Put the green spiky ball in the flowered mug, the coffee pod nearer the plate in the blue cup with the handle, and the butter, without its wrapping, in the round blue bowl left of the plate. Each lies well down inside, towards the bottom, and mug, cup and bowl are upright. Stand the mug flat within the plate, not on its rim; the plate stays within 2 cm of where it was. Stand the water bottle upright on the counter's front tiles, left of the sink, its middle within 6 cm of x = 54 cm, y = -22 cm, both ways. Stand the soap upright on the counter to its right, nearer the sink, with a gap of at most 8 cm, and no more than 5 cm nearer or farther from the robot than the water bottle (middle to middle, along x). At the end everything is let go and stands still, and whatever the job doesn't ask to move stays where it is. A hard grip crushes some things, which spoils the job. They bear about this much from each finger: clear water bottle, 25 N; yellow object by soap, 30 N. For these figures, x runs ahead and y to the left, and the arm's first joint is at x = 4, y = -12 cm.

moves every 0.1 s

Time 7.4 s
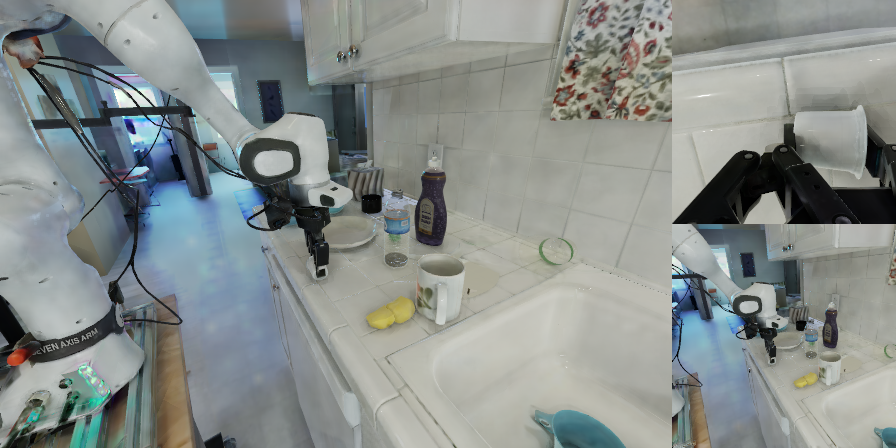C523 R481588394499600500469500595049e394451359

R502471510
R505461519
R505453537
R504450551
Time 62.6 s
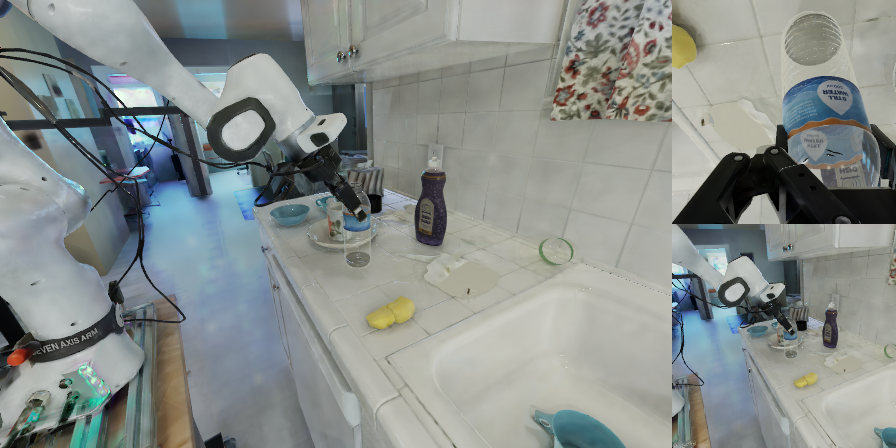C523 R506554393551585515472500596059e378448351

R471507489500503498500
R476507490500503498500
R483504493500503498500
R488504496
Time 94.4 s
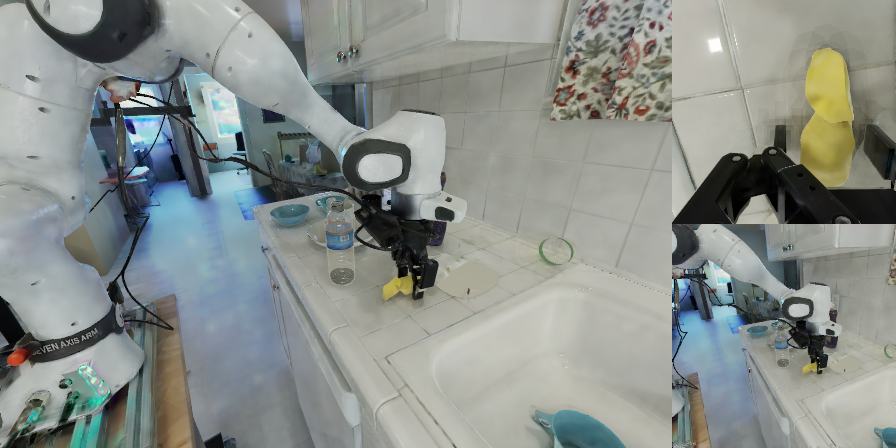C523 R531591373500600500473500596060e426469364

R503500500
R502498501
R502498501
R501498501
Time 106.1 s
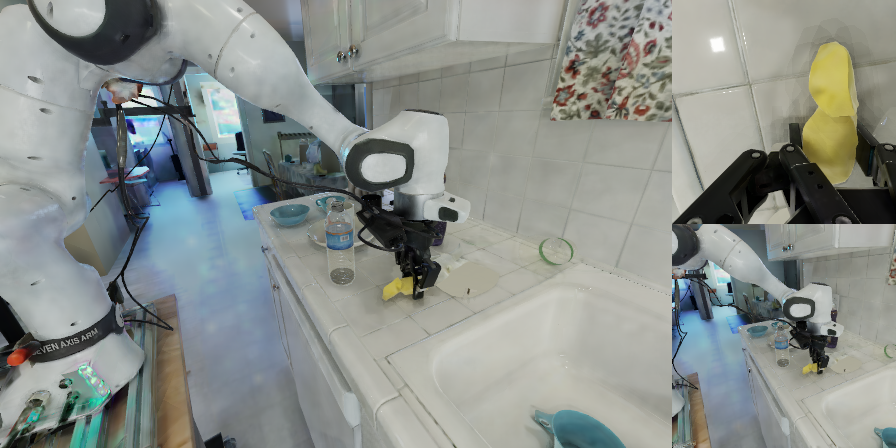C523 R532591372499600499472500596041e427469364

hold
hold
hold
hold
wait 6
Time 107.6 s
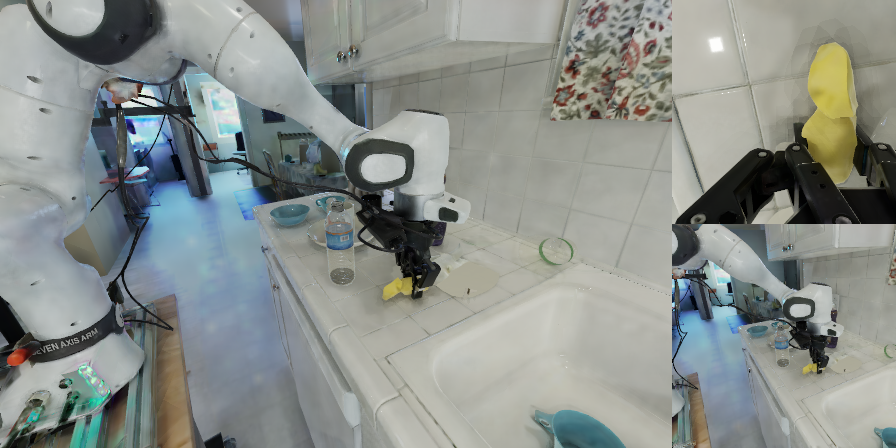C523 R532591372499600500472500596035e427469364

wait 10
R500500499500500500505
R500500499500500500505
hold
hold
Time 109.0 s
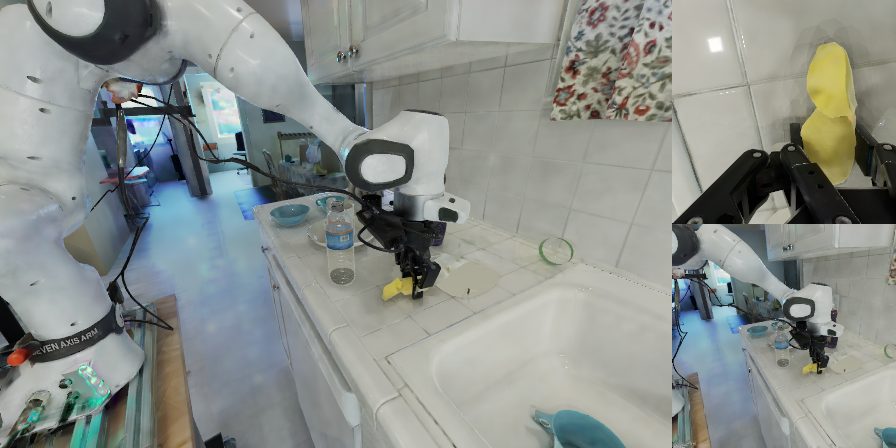C523 R532591372499600500472500596040e427469363

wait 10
R500500500499500500493
R500500500499500500493
R500500500500500500494
hold
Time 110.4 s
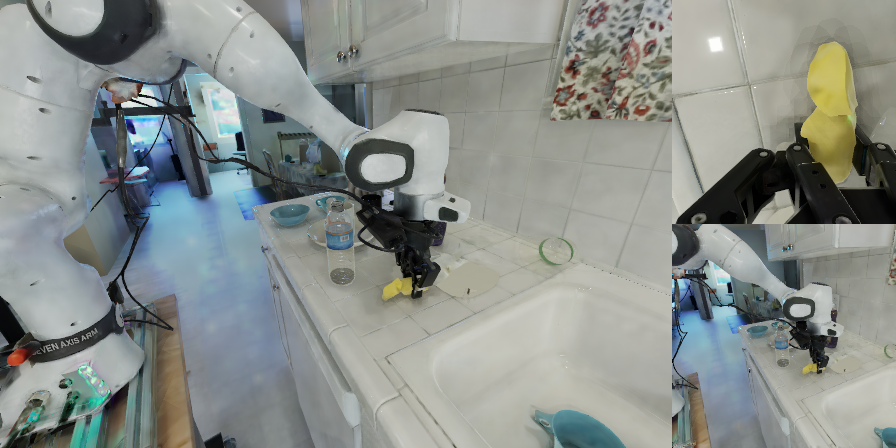C523 R532590372499600500472500596034e427469363

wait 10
R500496500
R500491500
R500486500500500499500
R500481500
R500481500
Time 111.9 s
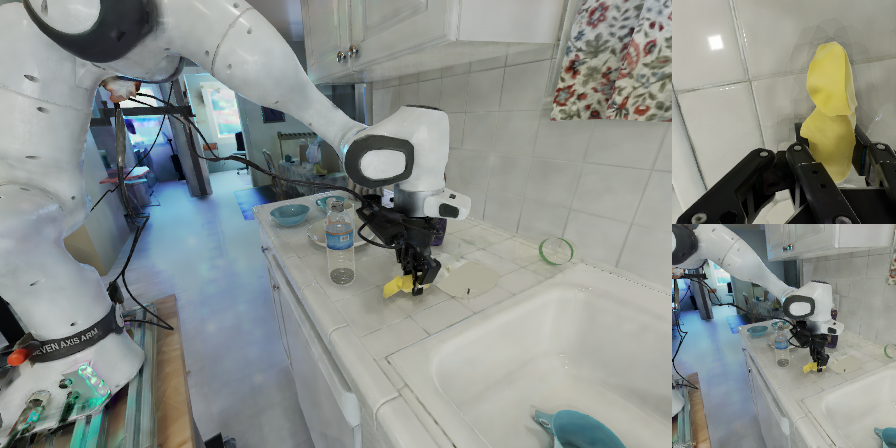C523 R532588372500600500472500596033e426469363

R499483499
R499488499
R499492499
R499495499
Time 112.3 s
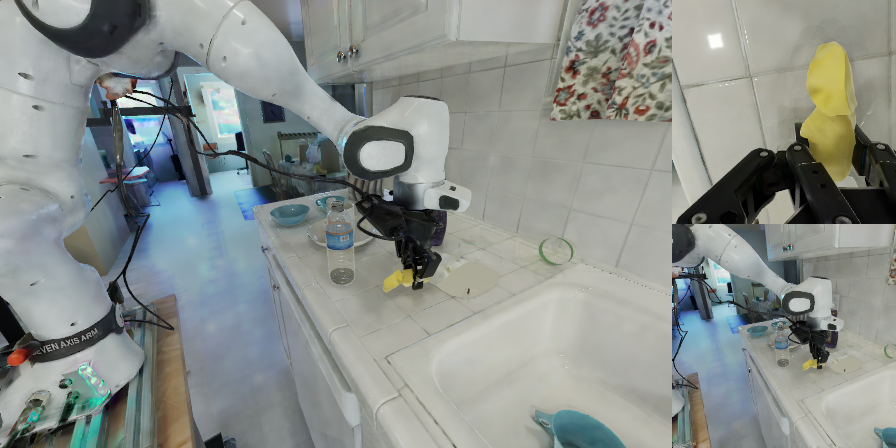C523 R532585372500600501472499596033e425467363

R499496499
R499497499
R499497499
R500498499
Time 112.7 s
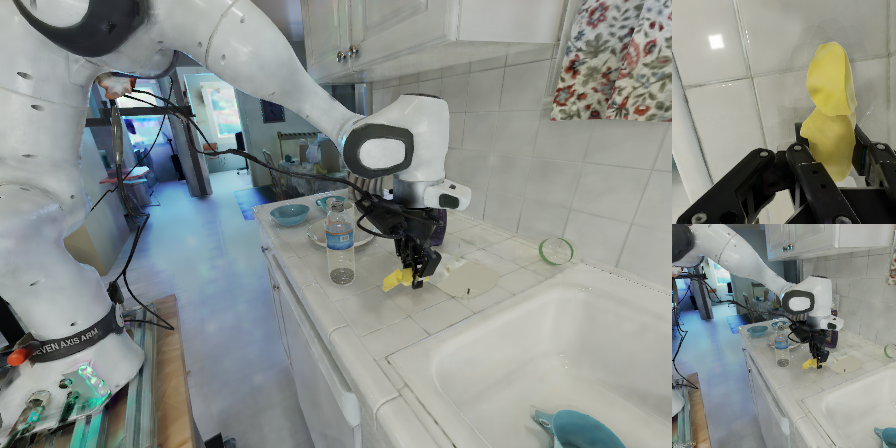C523 R532585372500600500472500596033e425467363

hold
hold
hold
hold
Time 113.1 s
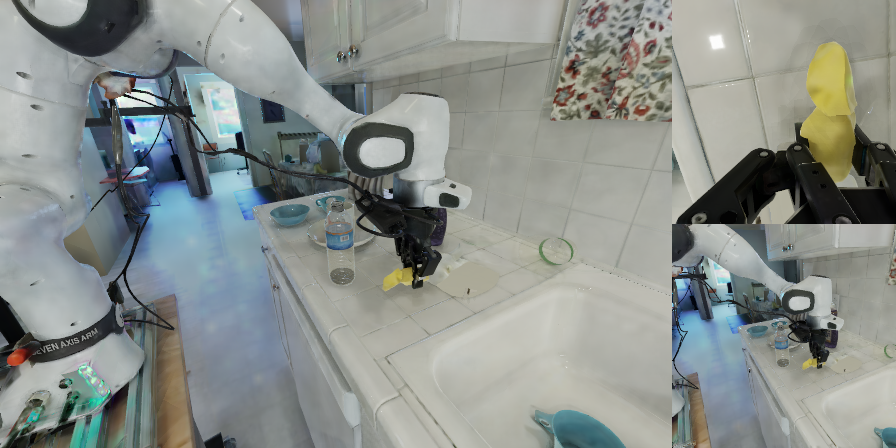C523 R532584372500600500472500596033e425467363

hold
hold
R499493503499499500500
R499484506
R496471520500497500500
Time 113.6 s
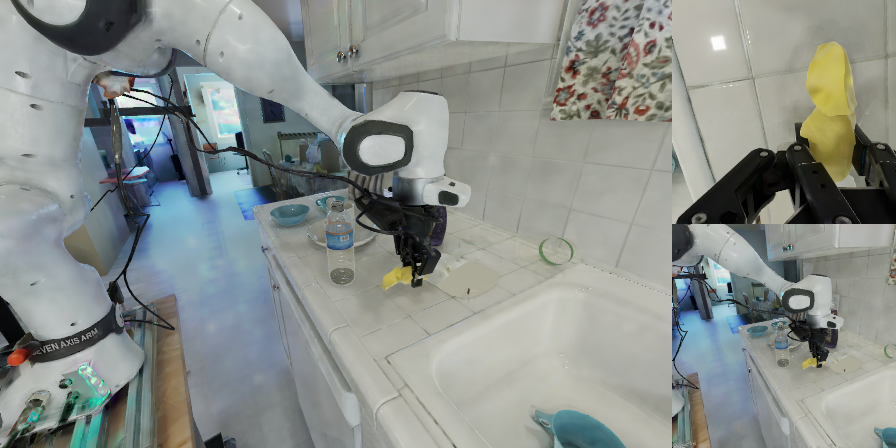C523 R532583372500600500472500596033e424466363

R493460533500495500500
R489454548500493500500
R486453559500492500500
R485461559500492500500
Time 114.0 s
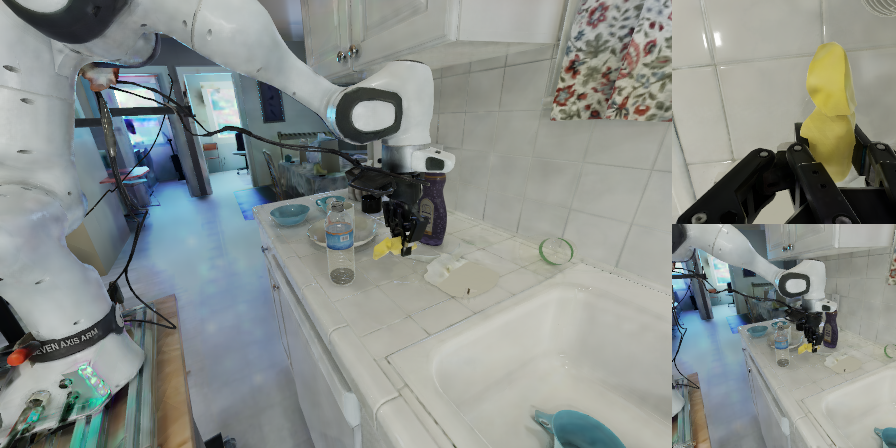C523 R528570385500600499465500594033e418462364

R486470553500492500500
R487477546500493500500
R492486532500495500500
R492488531501495500500
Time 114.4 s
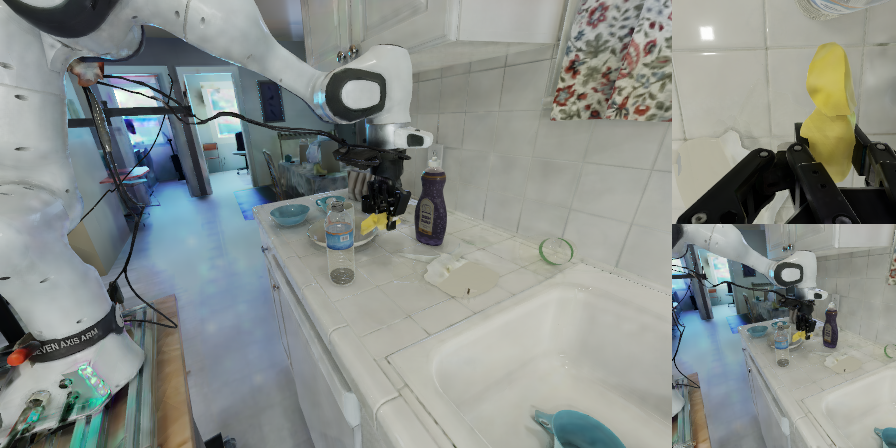C523 R523563399500600499459501591033e413460366

R490487534501494500500
R487486540500493500500
R489487535500494500500
R487488537500493500500
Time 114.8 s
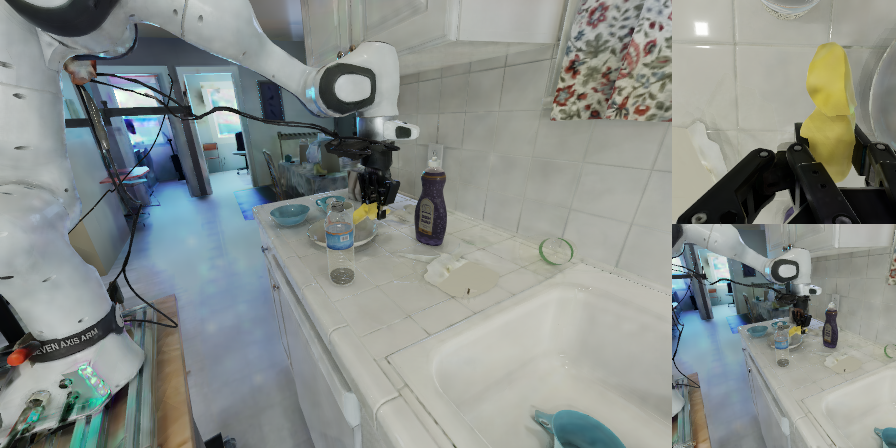C523 R518560408499600499454500589033e411459368

R486488538501493500500
R484488541501492500500
R488490533500494500500
R486492534500493499500
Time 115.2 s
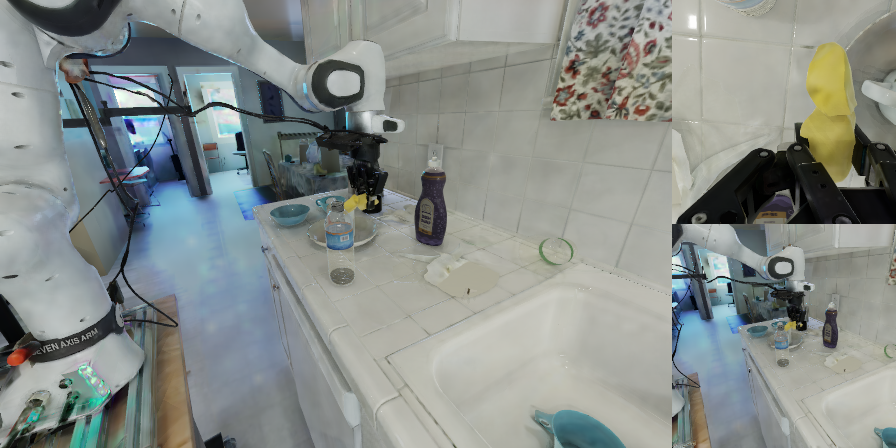C523 R513557419499600499448500585033e409458369

R484493536500493499500
R480493541500492500500
R484495534500494500500
R482495534501493500500
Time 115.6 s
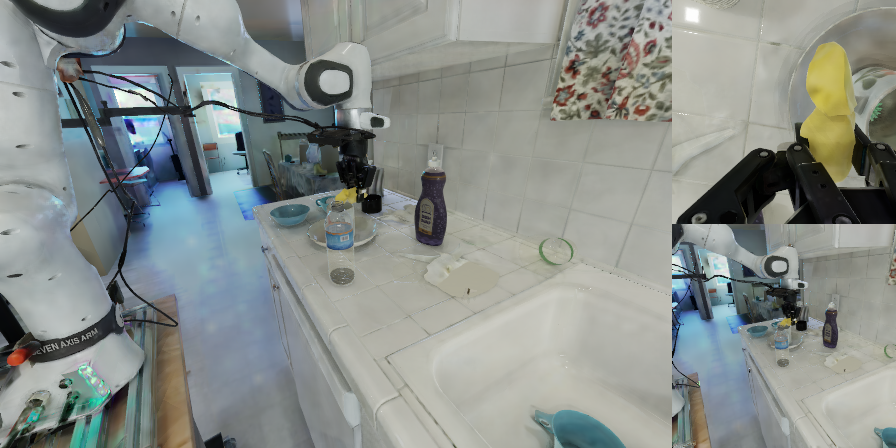C523 R507556429500600499442501581033e407458371

R481496535501493500500
R478497539501492500500
R482498532500493500500
R480499533500493500500
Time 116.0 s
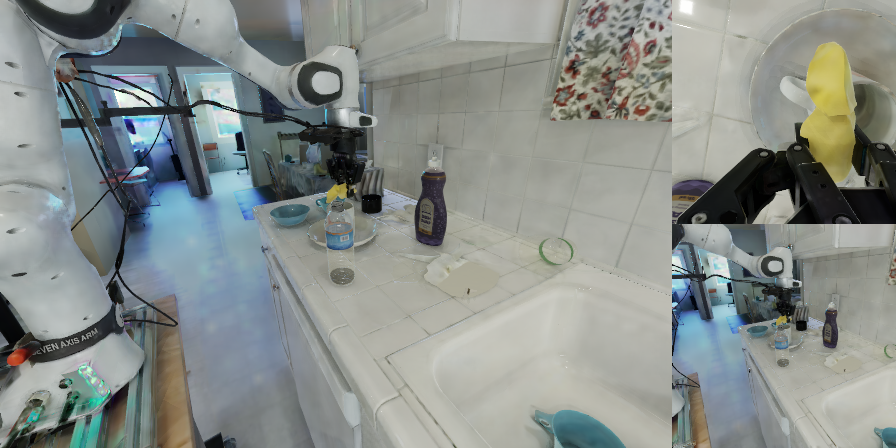C523 R500555439500600499436501577033e405458373

R478500534500492500500
R475501538501492500500
R480501531501493500500
R479503531501493500500
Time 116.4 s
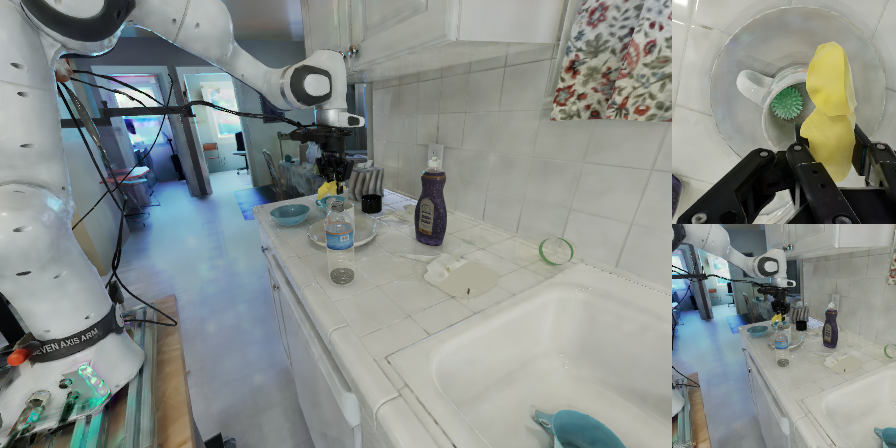C523 R493555448500600499430500572033e404458375

R477505532500493500500
R474507536500492500500
R479507531501494500500
R478510532501494500500
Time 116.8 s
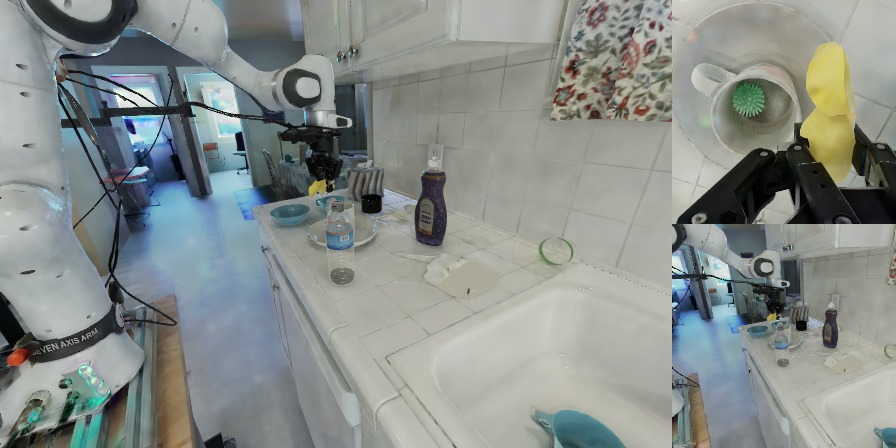C523 R485556456499600498426501567033e402458376

R478512533501494500500
R476514537501493500500
R482513533501494499500
R481514535502494499500
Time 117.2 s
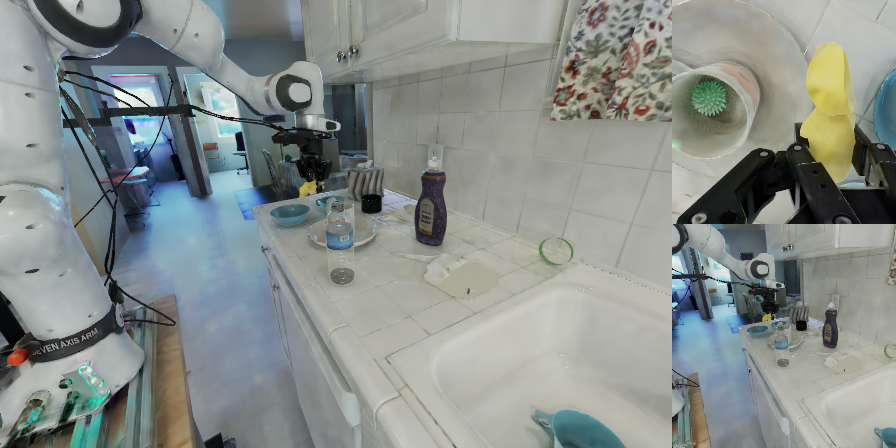C523 R476558464499600497421501562033e401458379

R481516536502494499500
R478518540503493499500
R483516535503495499500
R482517536503495499500
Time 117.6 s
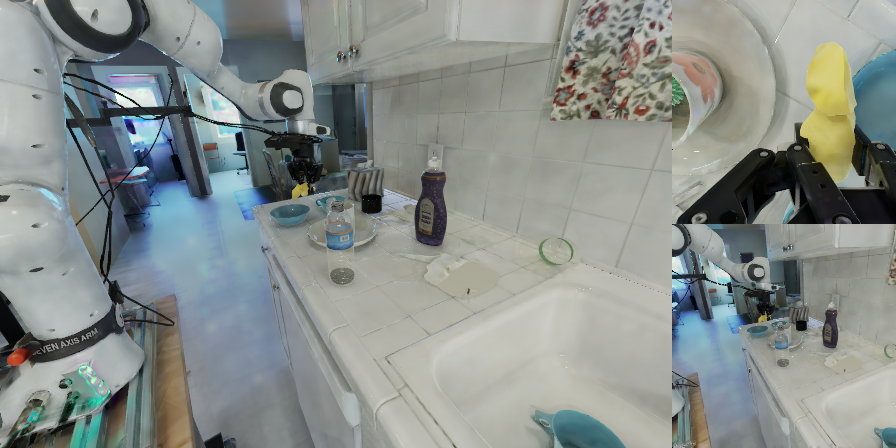C523 R468562472499600497418501557033e401459382

R481519536503495499500
R477521539503494499500
R484517533503496499500
R484519532503496499500
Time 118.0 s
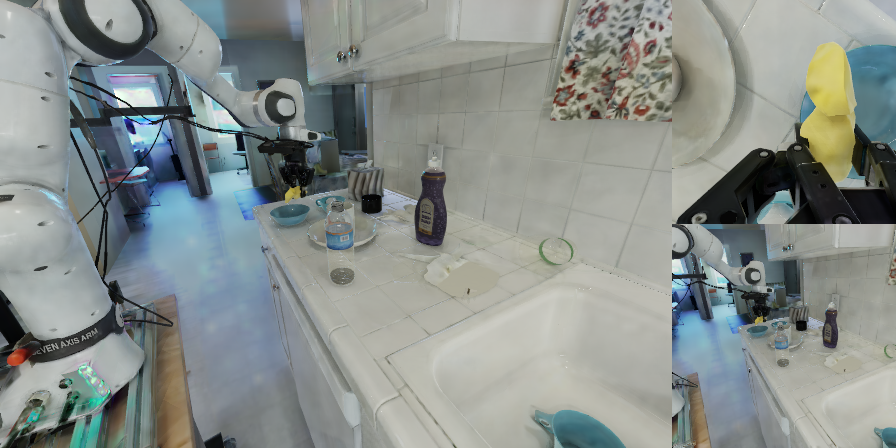C523 R461566479499600497415501553033e401461385

R486518531503497499500
R486518530503497499500
R490516527503498500500
R492515525503498500500
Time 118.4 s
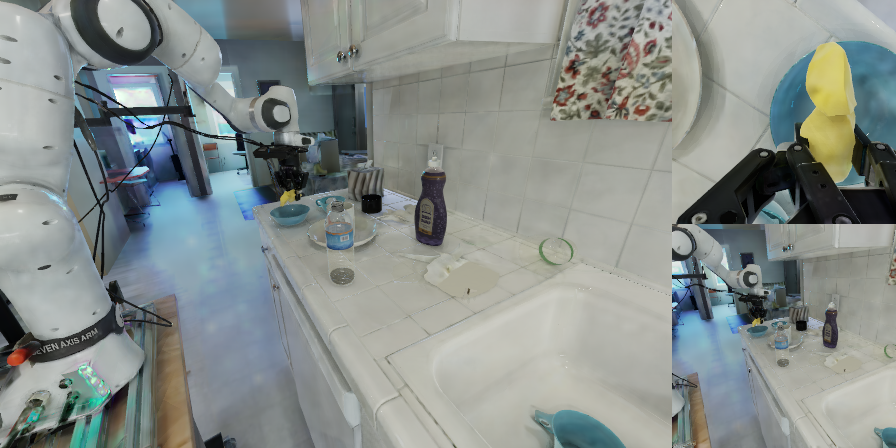C523 R455570483500600496414501550033e401462387

R495514523503498500500
R497513522503499500500
R497511522503499500500
R498510522504499499500
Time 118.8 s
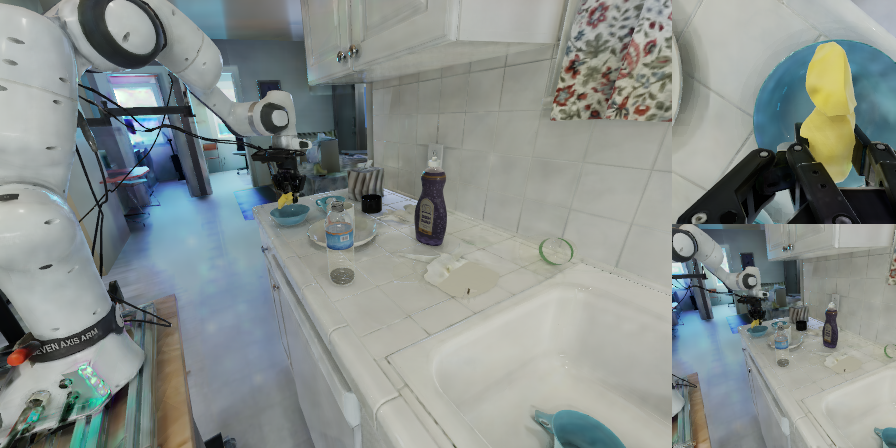C523 R452573485499600496413501549033e401463389

R500508520504499499500
R501509519503500500500
R501511517503500500500
R501512518503500500500
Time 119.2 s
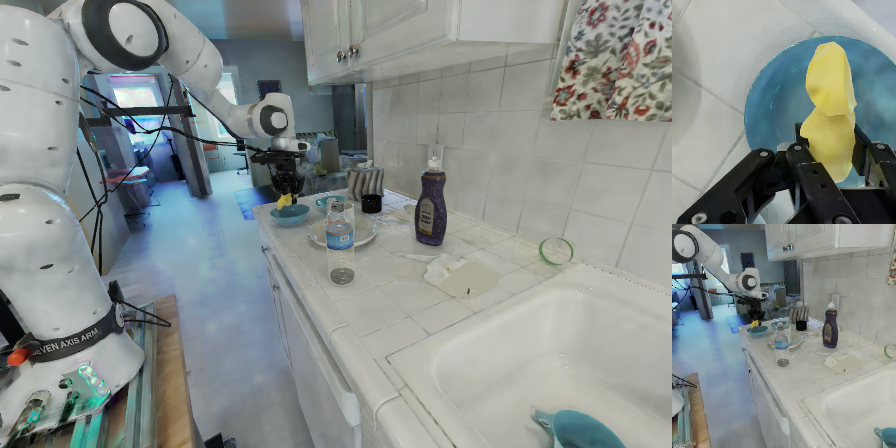C523 R451574487500600496413502549033e401463390

R501510517503500500500
R502508517503500500500
R503505516503500500500
R504504516504500500500
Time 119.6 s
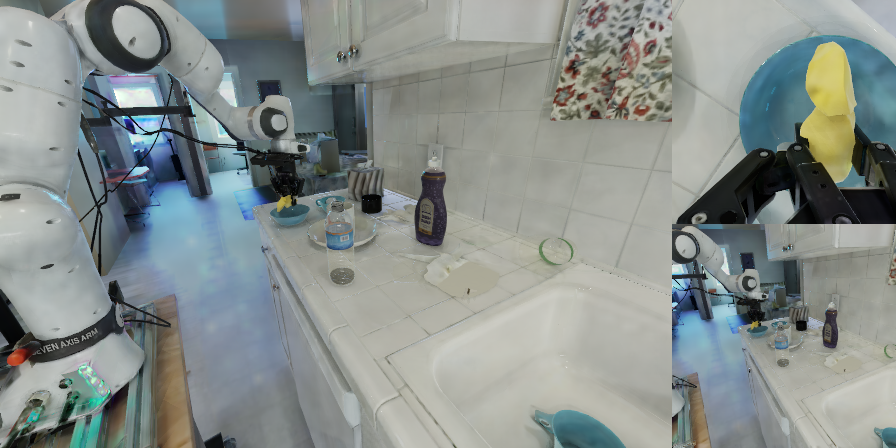C523 R451575487500600496413502548033e401464390

R504504515504500500500
R504504515504500500500
R503504512
R502503509
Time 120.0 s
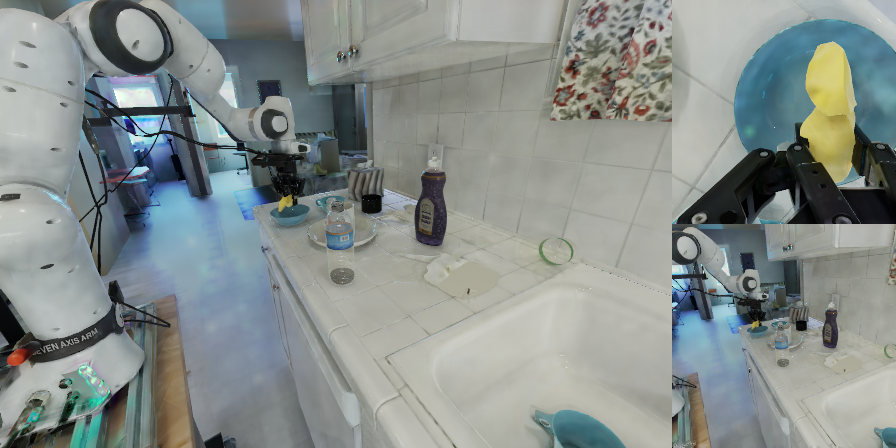C523 R451576490500600499412501548033e402465391

R502502505
R501500502
hold
hold
